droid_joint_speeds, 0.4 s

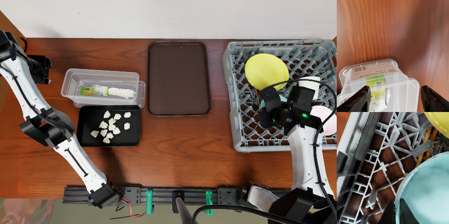R joints -17 78 57 -43 -12 -38, 312 -320 146, 47 6 -88, 36 -92 13, 4. L joints 34 143 154 -84 10 -55, 461 523 168, 33 4 -94, 94 -6 33, 47. Camera 38 35 903, 34 1 -94, 1 -100 -1

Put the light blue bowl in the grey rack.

[0.00, 0.00, 0.00, 0.00, 0.00, 0.00, 1.00, 0.00, 0.02, 0.04, -0.02, 0.00, 0.00, 0.49]
